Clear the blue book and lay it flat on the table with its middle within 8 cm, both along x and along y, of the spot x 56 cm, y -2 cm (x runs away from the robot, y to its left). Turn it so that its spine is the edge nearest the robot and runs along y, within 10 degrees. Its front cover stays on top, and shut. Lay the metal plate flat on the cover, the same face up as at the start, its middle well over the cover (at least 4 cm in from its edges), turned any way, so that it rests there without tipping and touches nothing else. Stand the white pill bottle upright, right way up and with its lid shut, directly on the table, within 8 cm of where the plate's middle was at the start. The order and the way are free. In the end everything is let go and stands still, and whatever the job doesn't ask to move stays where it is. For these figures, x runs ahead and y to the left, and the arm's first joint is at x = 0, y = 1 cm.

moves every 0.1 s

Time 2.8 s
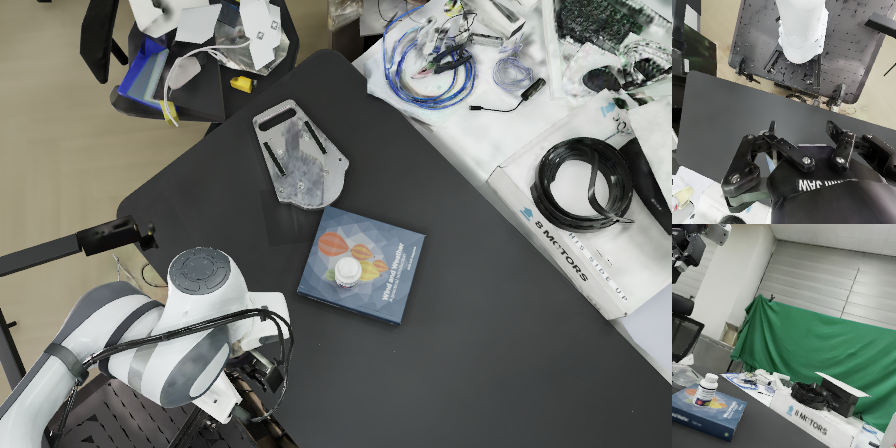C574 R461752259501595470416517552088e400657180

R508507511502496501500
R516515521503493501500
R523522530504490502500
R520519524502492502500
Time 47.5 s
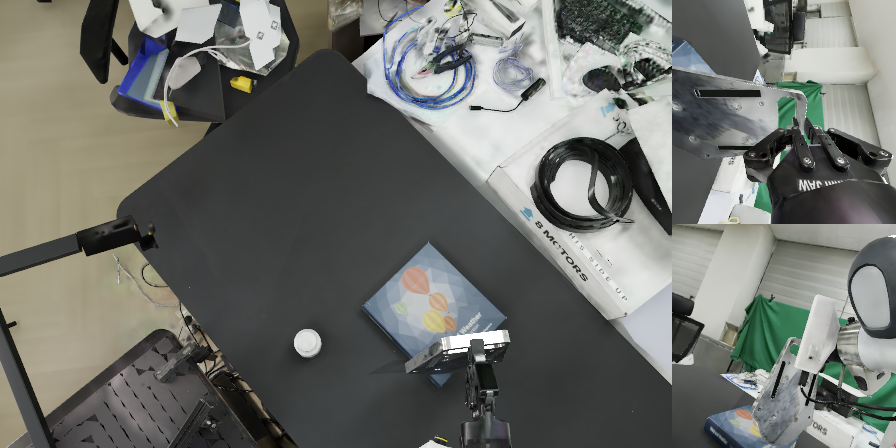C574 R555749272499514599498401514017e465662188

R499482505
R498490499
R499497496
R499503495
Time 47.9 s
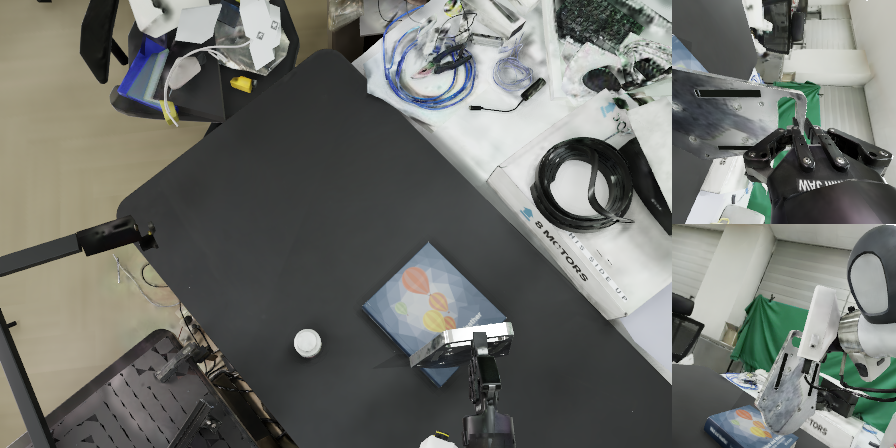C574 R555744274499514599496401514017e463661190

R499504495
R499504496
R501502497
hold
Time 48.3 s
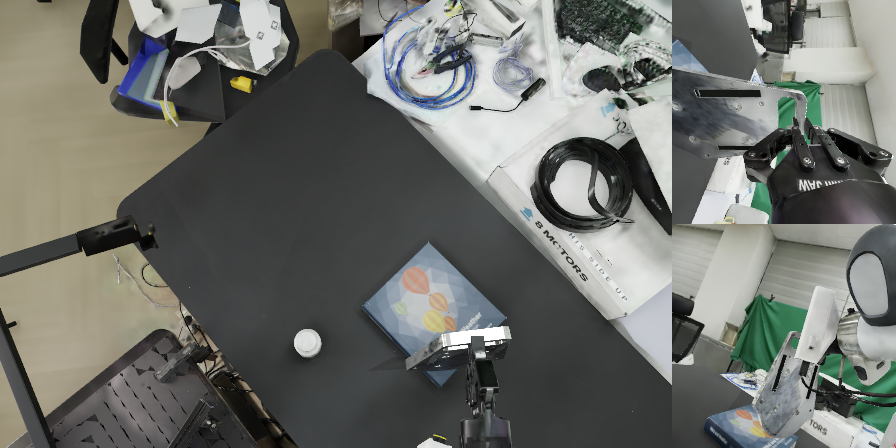C574 R554746272500514599498401514017e463661190

R502499501
R502499502
R502499502
R502499502
R502499501
R502508503
R502517504499500500490
R501526506
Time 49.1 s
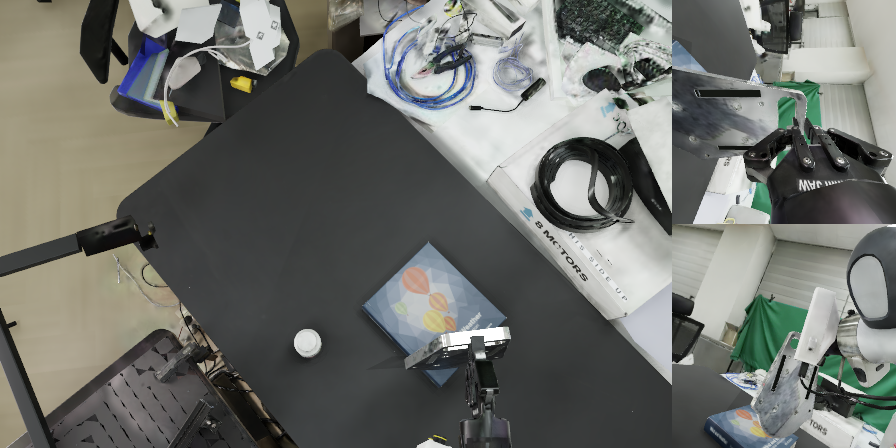C574 R554747273499513599499401513017e464661189

R501533507497500499490
R501537509495500497490
R501539509494500496490
R498534521489499495490
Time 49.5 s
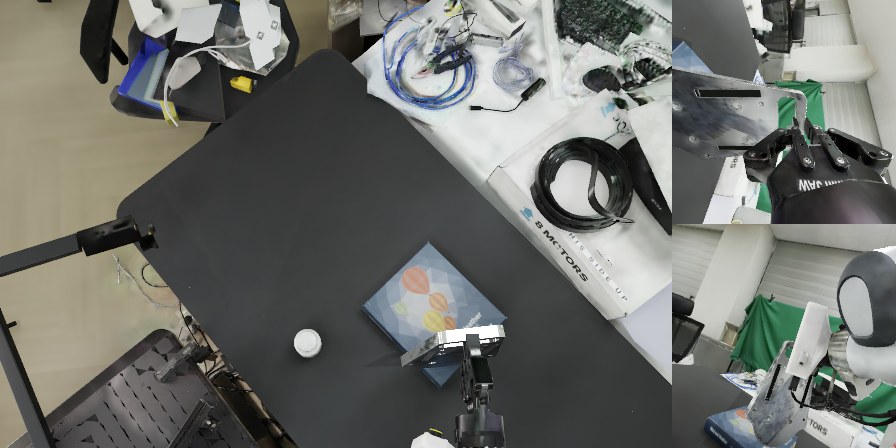C574 R554755275500514599500401514017e468664189

R495530533484499494490
R494522536483499494490
R491519542480498493490
R490522542477499493490
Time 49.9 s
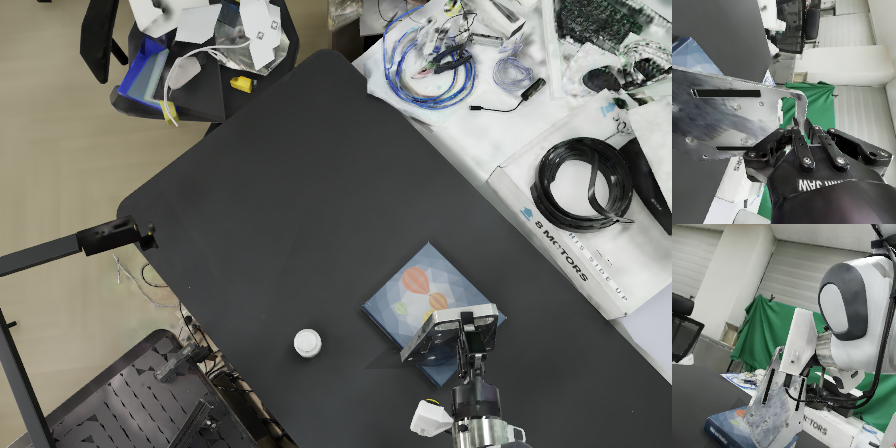C574 R553760285499526597497403526017e469664193

R490523538477500494490
R489527537475501493490
R489530536475501493490
R490531531476500494490
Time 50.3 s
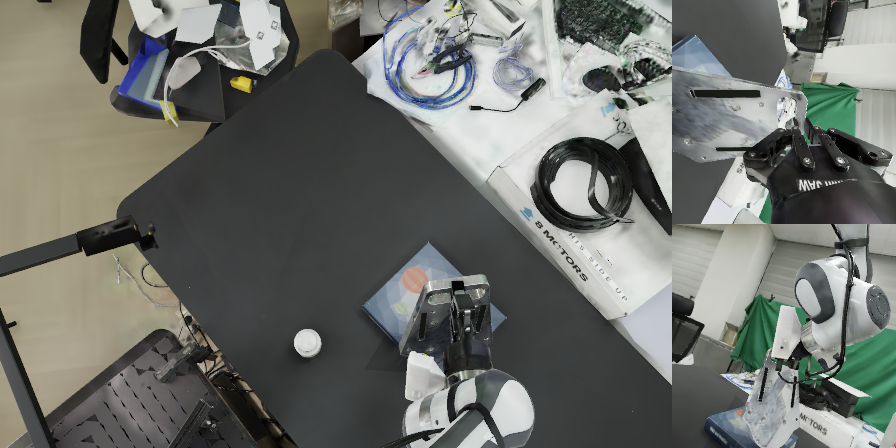C574 R551764299500543590494410543017e467662201

R490534529475500493490
R492538528474499493490
R494538525475500493490
R496542525475500493490
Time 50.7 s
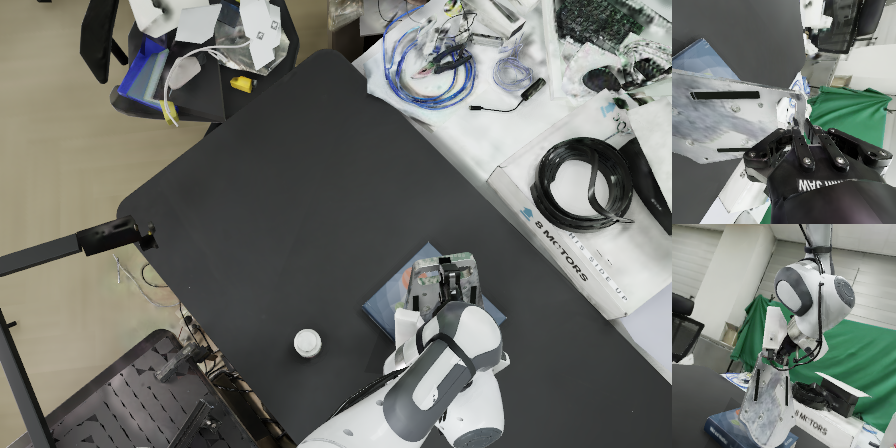C574 R547770310501559581491420559017e467663209

R499545524475501493490
R501545520476501493490
R502549519476501492490
R502552517475501491490
